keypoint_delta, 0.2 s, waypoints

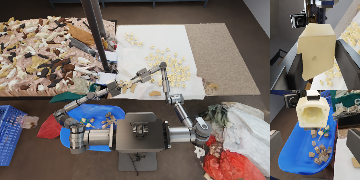R -23 1018 636, -88 31 -35, -20 43 88, 61. L -86 1021 619, 92 -13 37, 27 89 -36, 26. Camera 1518, 0 88 47, 100 0 0

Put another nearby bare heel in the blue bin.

R502493502499502503501498495 L494497499497492503503510496
